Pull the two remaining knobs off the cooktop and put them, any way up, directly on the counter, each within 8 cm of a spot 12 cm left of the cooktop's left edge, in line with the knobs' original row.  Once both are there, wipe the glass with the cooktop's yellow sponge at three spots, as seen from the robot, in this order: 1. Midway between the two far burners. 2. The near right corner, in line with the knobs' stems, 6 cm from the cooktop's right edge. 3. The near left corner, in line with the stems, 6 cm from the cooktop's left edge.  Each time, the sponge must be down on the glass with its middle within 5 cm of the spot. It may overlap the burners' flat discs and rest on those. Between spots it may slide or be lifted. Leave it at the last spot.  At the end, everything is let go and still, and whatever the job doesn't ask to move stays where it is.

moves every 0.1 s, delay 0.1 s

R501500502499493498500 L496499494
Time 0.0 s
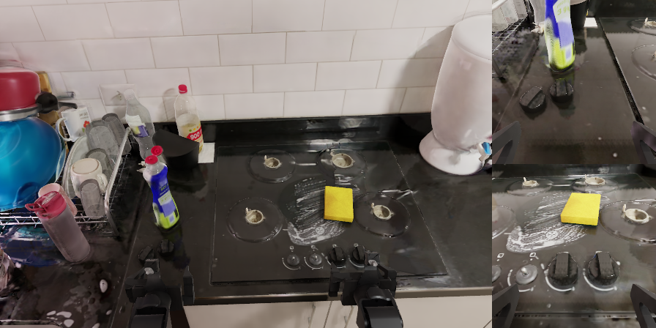C544 R557697369496537593600503503099e575695250 L446696366498534594600500502099e438696244

R501502504497486497500 L491499488
R509501507497484494494 L484496478
R509502510497484494495 L476495471
R507504509496486496494 L473493468
R507506508496488496500 L474492468
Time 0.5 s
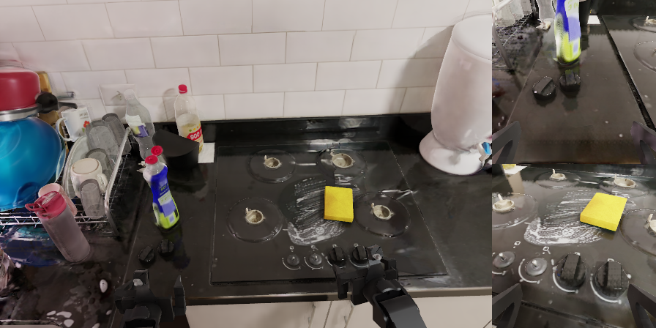C544 R557697371472541587595499531093e588691254 L440696356498535594600499502099e434693235

R505505507497490496500 L476492472
R503506507497489496500 L476492472
R502506506497487497500 L476491471
R506506507497490497500 L479493474
R508506508496489496494 L481493476
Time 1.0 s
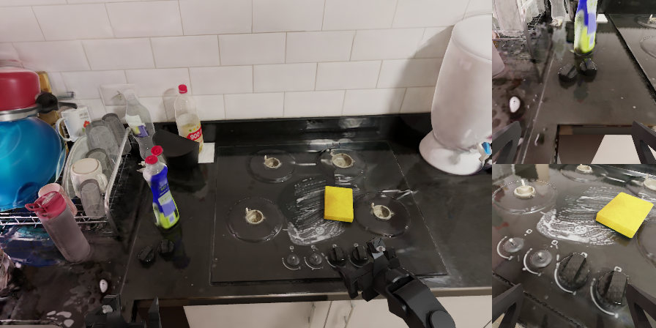C544 R559697373458546578586495550091e600685261 L429694342498535594600500503099e428688221

R503506507496485496494 L483492477
R507506508497492496500 L487494483
R509506507497492497500 L490496488
R502508504496486497500 L493495491
R507507509495484495494 L493493494
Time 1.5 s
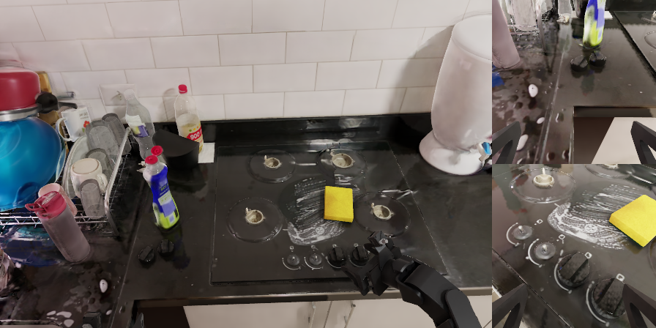C544 R557699373442552563571494571085e609678271 L424692335498534594600499503099e424683213

R512504512496485495494 L496498495
R510507511496485495493 L499497499
R508510508494485495500 L500497499
R509509509494486495495 L500497499
R510506511495486496500 L500497499
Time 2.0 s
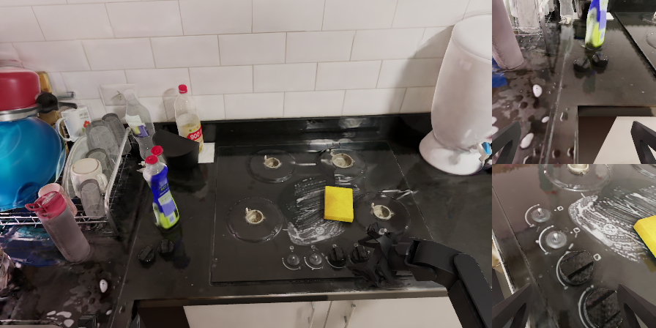C544 R559699376431559542548493588074e615668285 L423692335497534594600500503099e424682212

R510507510495486496495 L499498499
R511509510495486495500
R510508510495486495495
R507506510495486496500
R502504511495485497495e494461544
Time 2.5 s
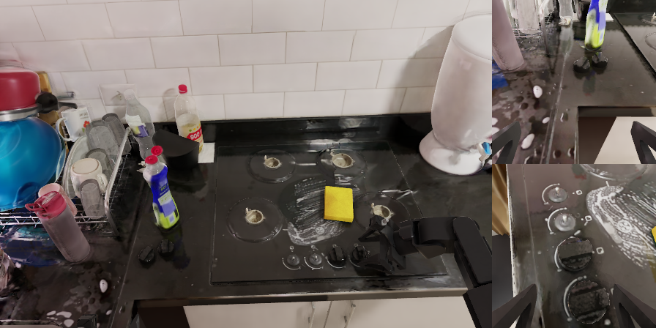C544 R564701379428567515516495599066e615655304 L423692334498534594600500502099e424682212

R498503509495484498500e493452547
R505505505497491494500
R503503503498499497500
R501508497
R502509496
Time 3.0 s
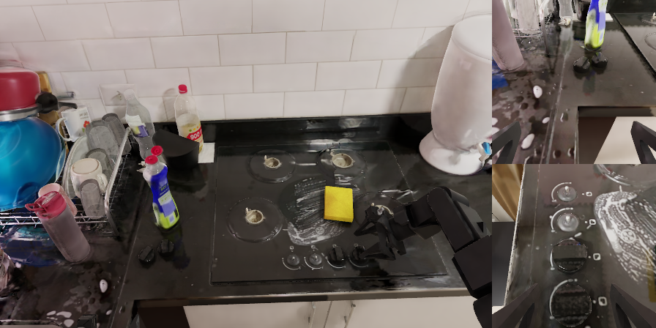C544 R563699382427568504503497600063e612643316 L423692334498534594600500502099e423682212

R502508497
R501507497
R502507497
R501505497
R500504497
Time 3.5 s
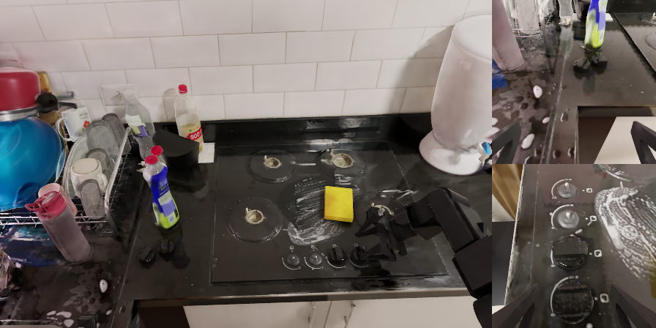C544 R564700382428569503503498600063e612644316 L423692334498534594600500502099e423682212

R499503498
hold
hold
hold
R498504500
R497509500
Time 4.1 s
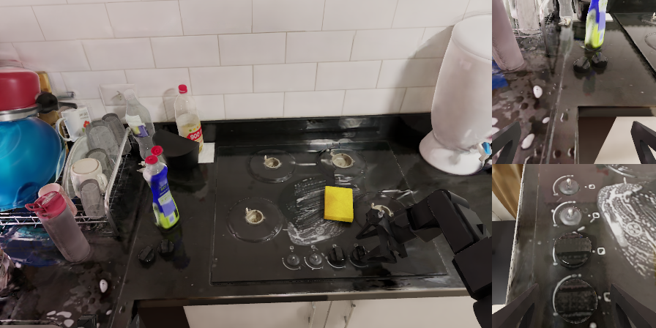C544 R564701381427569503503499600063e612644316 L423692334498534594600500502099e423682212

R497510499
R496510498e499493506
R497509499e499491506
R504508499499499497500
R506498507
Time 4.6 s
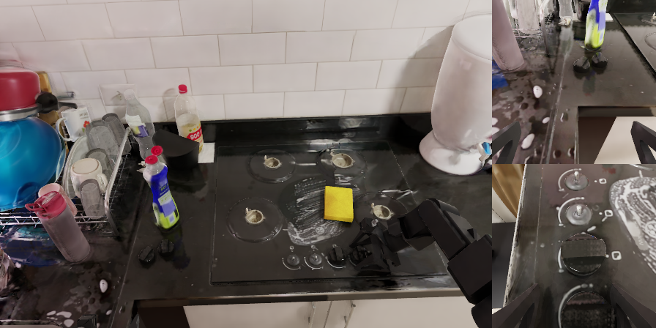C544 R561709379427569501502502600063e611644317 L423692334498534594600500502099e423682212

R503497508
R502498508
R502498507e499489507
R501495507502500499494e500489507
R503494506502499498494
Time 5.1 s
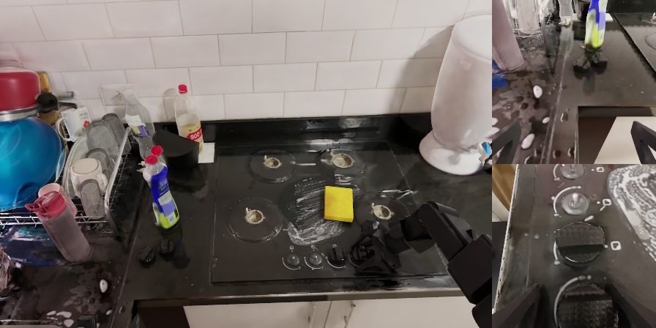C544 R562711379427568501503502600060e611643318 L423692334498534594600500502099e423682212

R501492506
R502493505
R501492505
R501492505
R501492505502499500460
R501494504501500500460
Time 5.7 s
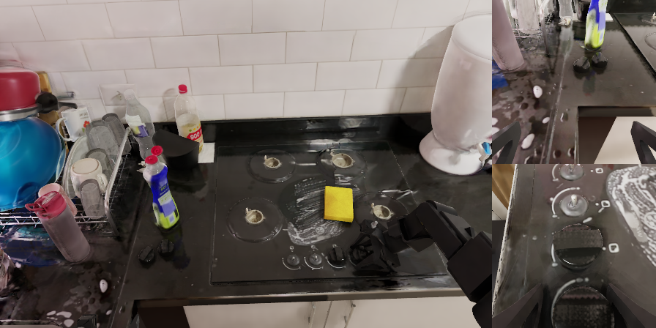C544 R562709381428569503503499600042e611641319 L423692334498534594600500502099e423682212

R501498499499500500460
R501501499500500500460
R501501499500500500460
R501501499500500500460
hold
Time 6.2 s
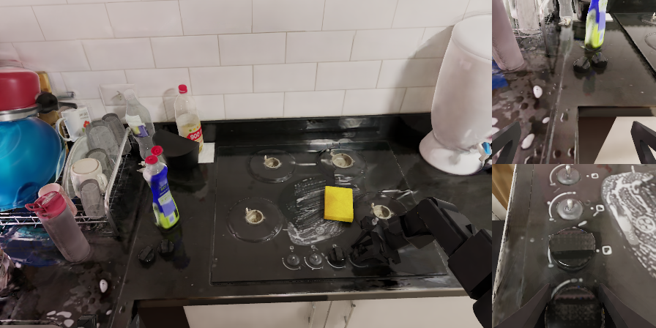C544 R562709381428569503503499600042e611640319 L423692334498534594600500502099e423682212

hold
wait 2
R500493500
R500486500
R501473499
R501465500
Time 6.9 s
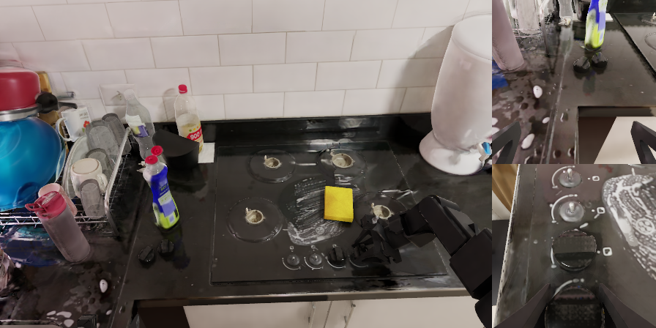C544 R563705380429571501503501600042e612640318 L423692334498534594600500502099e423682212

R485467503502501502490e509494494
R470475502502502502490e504497497
R463490497501500499490
R459496495501500501490
R467503492
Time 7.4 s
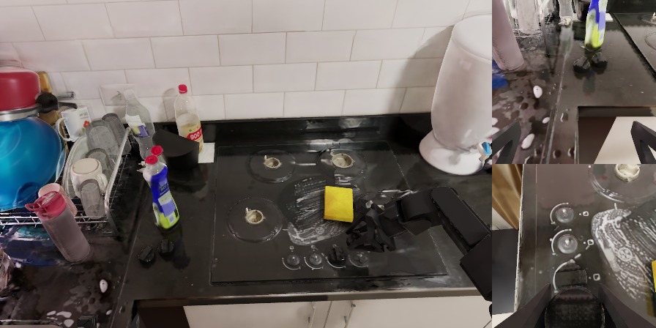C544 R553693382428569508510498600042e615639316 L423692334498534594600500502099e423682212

R464509488499499500490
R457507492499501501490
R449505488499499502490
R447505489499499503490
R450505489500500502490
